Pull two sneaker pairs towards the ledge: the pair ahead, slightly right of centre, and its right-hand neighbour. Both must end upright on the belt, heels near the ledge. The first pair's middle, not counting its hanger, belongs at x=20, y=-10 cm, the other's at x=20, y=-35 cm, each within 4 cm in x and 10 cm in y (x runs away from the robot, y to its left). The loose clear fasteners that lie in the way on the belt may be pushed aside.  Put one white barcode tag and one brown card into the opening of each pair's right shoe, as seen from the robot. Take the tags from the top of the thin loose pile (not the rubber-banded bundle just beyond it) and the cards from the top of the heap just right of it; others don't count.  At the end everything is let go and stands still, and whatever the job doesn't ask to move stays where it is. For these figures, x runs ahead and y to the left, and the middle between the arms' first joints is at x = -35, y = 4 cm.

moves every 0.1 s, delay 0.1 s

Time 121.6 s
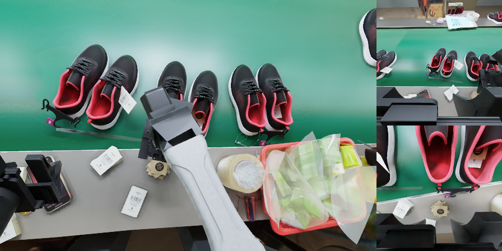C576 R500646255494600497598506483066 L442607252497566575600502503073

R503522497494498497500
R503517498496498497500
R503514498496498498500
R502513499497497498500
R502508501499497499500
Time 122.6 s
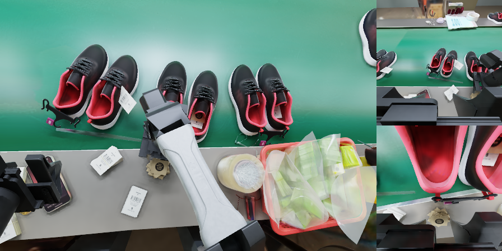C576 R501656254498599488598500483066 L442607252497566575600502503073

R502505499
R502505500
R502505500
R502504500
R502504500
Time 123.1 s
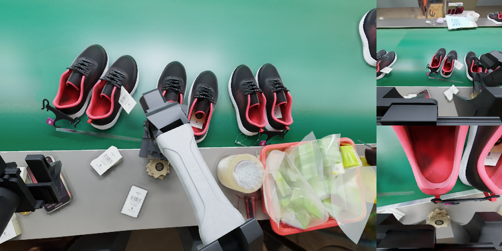C576 R501657254498599487598499483066 L442607252497566575600502503073

R502504500
R502504500
R502504500
R502504500
R502504500
R502504500
R502504499
R502503499
R502503499
R502503499
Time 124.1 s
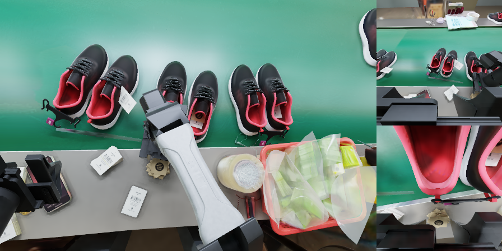C576 R501657254498599487599499484066 L442607252497566575600502503073

R501502499
hold
hold
R499500502
R499500502
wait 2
R500500501500500500485
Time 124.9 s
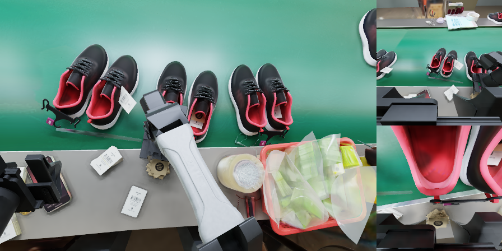C576 R501658253499599486599499484066 L442607252497566575600502503073

R500500501500500500485
R500500501500500500490
hold
R500499501500500500493
hold
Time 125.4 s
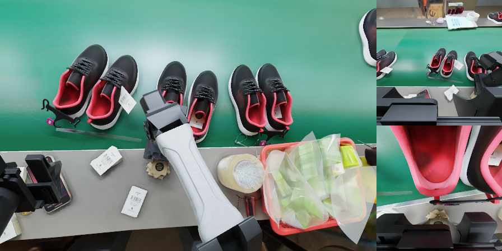C576 R501658253499599486599499484046 L442607252497566575600502503073

hold
hold
R500498501500500500507
hold
hold
hold
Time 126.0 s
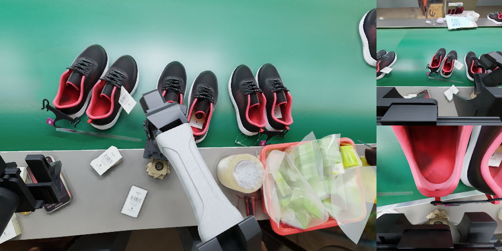C576 R501658253499599486599499484045 L442607252497566575600502503073

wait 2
R499483502504500502500
R497466505509500504500
R497461505510500505500
R497455506512500506500
R499454506513499505500
R502458506512499504500
R515460509514498500500
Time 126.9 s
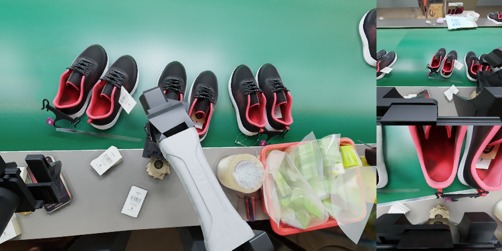C576 R500650255495600493599504485045 L442607252497566575600502503073

R528460512516497497500
R539461516518496495500
R547464519519496494500
R547472519517497494500
R546479520516496495500
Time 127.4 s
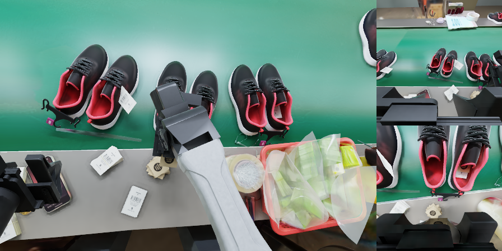C576 R509640259498600509599503490045 L442607252497566575600502503073

R545483521515495496500
R543484522515494497500
R545483524515494498500
R545483525515493499500
R544484524515492499500
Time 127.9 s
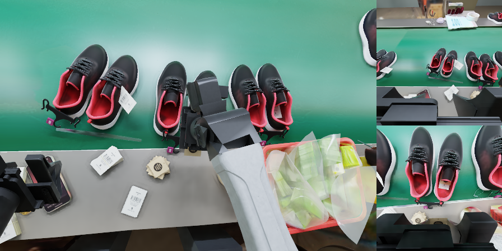C576 R525637267501598520600500495045 L442607252497566575600502503073

R543485524515492500500
R541485523514492501500
R539484523514492501500
R539484523515492502500
R539484523515491502500
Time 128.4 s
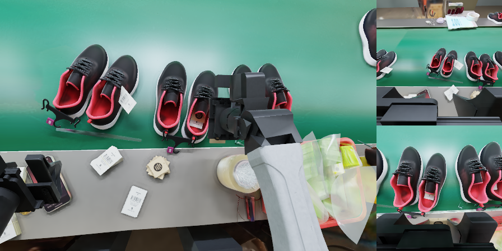C576 R543637275501595531600498501045 L442607252497566575600502503073

R538485522514491502500
R538485521514492502500
R538486522514492502500
R537488523514493501500
R538490524514493501500
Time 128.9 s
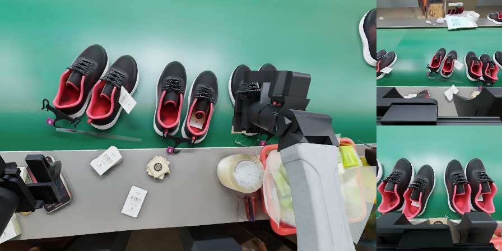C576 R558636282498591540600499507045 L442607252497566575600502503073

R538492525514494501500
R539494526513494501500
R540497527513494501500
R541499526513495501500
R540499525513495500500
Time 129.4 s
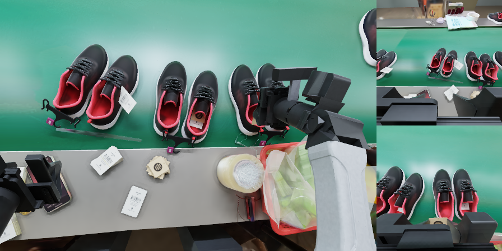C576 R576635289496585552599498511045 L442607252497566575600502503073

R540498525513495500500
R541496526513495500500
R538496525513496500500
R528495519511496500500
R523496516509497500500
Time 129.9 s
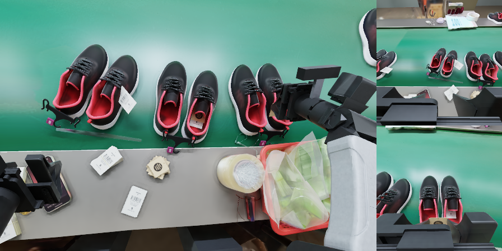C576 R591637295494580560599497513045 L442607252497566575600502503073

R519495515508496501500
R519494516508497501500
R519496512508498501500
R517497509507498500500
R514497508506498500500
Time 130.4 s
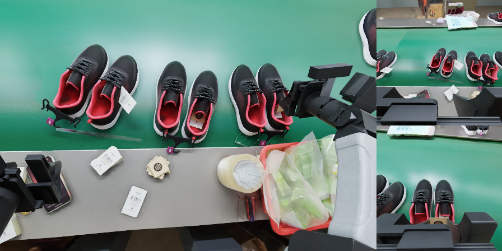C576 R599638299492576565599497515045 L442607252497566575600502503073

R512497509505498500500
R511496509505499500500
R512496507505499500500
R512496506505499501500
R511496505505499500500
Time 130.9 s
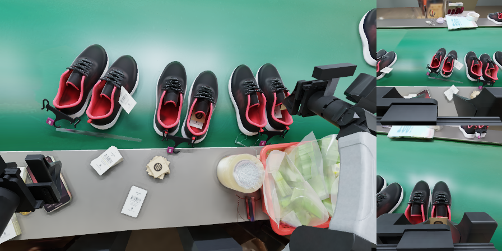C576 R602638301492574567599497516045 L442607252497566575600502503073

R508496505504500500500
R505496504503500500500
R504496504503499500500
R504496504503499500500
R503497503503500501500
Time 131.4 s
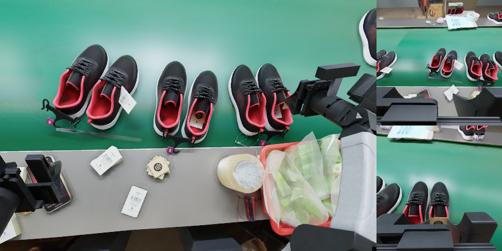C576 R604638302492573568599496516045 L442607252497566575600502503073

R503498502
R504498502
R503500500
hold
hold
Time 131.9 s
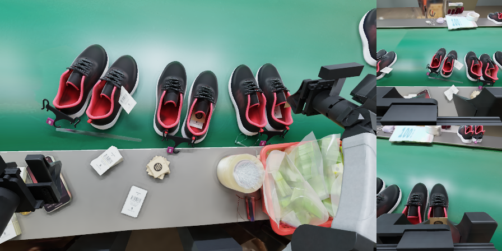C576 R605637303491571570599496516045 L442607252497566575600502503073

R498502499
R498502499
R498502499
R498502499
R498502499
R498502499
R498502499
R498502499
R498502499
R499502499
R499502498
R499502498
R499502499
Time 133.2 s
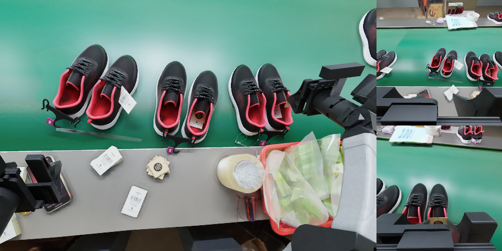C576 R605637303491571570599496516045 L442607252497566575600502503073

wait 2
R501498500
R500502499
R498505499499500500500
R498511499498500500500
R499513500498500500500
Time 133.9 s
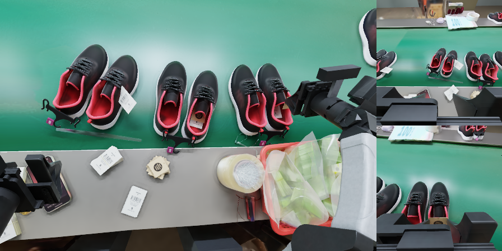C576 R605639302491572569599498516045 L442607252497566575600502503073

R500517500497500501500
R500519500497500501500
R501520501497500501500
R500514501
R500512501
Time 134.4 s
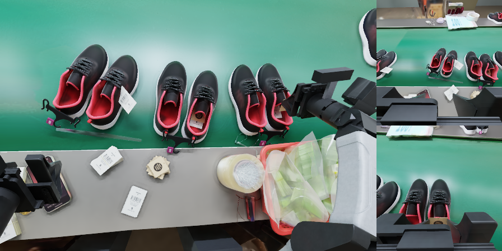C576 R605643301490574566599500516045 L442607252497566575600502503073

R501511501498500500500
R501512501
R501512502
R501509502499500500500
R501507502
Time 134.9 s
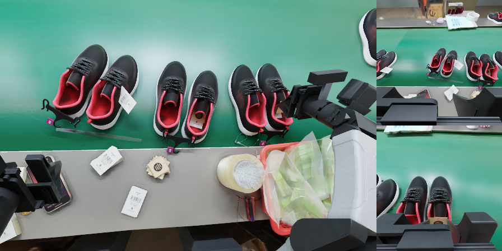C576 R604647301489575565599501516045 L442607252497566575600502503073

R501506502
R501504502
R501503503
R501503503
R501502502
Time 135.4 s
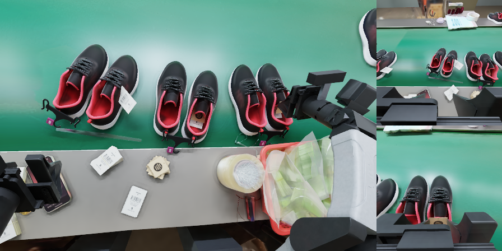C576 R604648301488576564599502516045 L442607252497566575600502503073

R502500503
R502498503
R502497503
R502497502
R501496502
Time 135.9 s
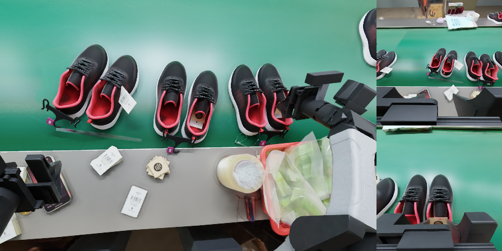C576 R604649301488576564599502516045 L442607252497566575600502503073

R501496502
R501497501
R501497501
R501497501
R501497501
R500498501
hold
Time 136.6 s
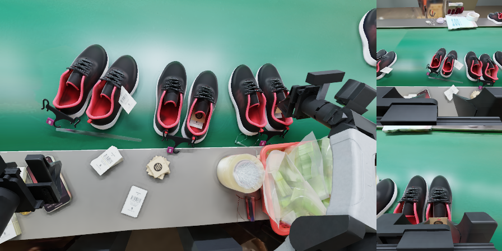C576 R605649301489576564599501516045 L442607252497566575600502503073

hold
hold
R499500499500500500514
R499500499500500500507
R500480500503500498500
R500459500507500496495
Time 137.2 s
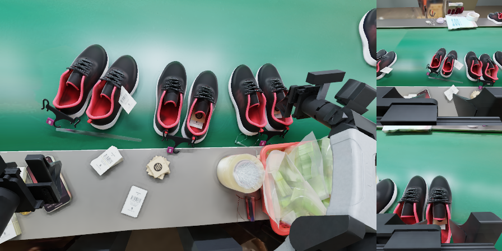C576 R605649301489576565599501516052 L442607252497566575600502503073

R500455500508500496507
R500451499509499496500
R500448493505499496507
R501451486501499498507
R503446470493500500520
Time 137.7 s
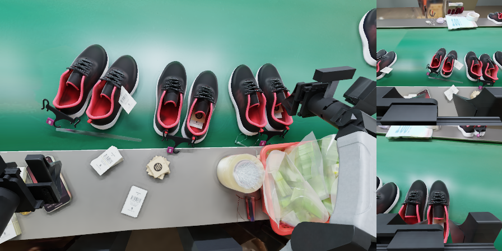C576 R605640302491573568599497516057 L442607252497566575600502503073

R504444454486500502515
R501461457486500503509
R501493461485500505500
R496528465482500508500
R495536472483500508500
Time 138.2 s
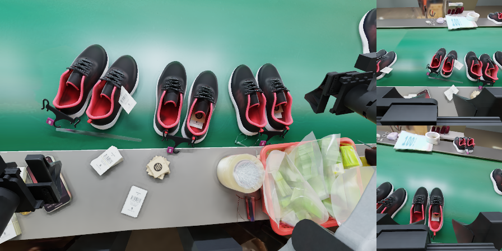C576 R607616297494572569598493516074 L442607252497566575600502503073

R497527480487500506500
R499517484491500504500
R501512488494500502500
R502506492497501501500
R502500497
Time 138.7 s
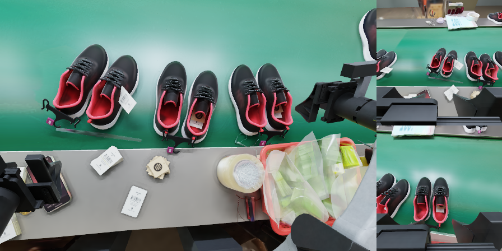C576 R605624292489580559599501517074 L442607252497566575600502503073

R500496499
R500492502
R500492502
R500492502
R500492502
R500492502
R500492502
R500492502
R500493502
R500493502
R500495502
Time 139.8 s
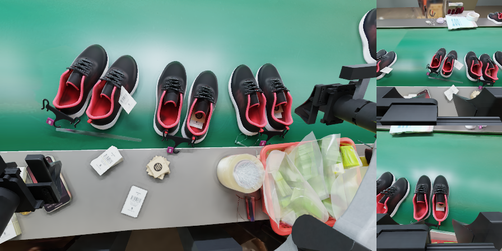C576 R606625291489581558599502516074 L442607252497566575600502503073

R500498502
R500501502
R500502501
R500502501
R500502500
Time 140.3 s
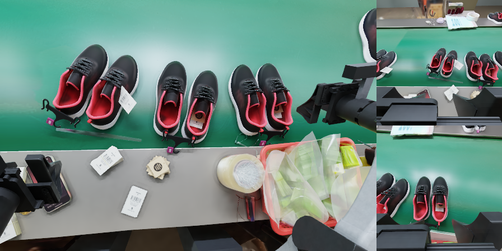C576 R606624291490580559599501516074 L442607252497566575600502503073

R500502500
R500502500
R500502500
R500502500
R500502500
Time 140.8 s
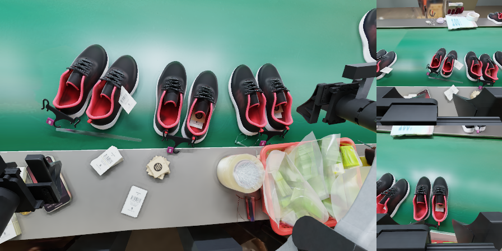C576 R606624291490580559599501516074 L442607252497566575600502503073

R499502500
R500502500
R500502500
R500502500
hold
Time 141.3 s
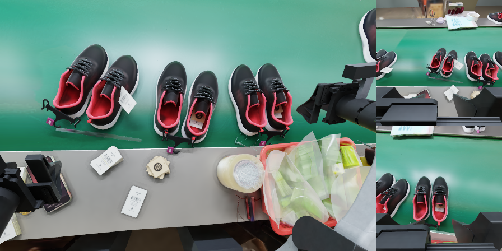C576 R606624291490580559599501516074 L442607252497566575600502503073

done
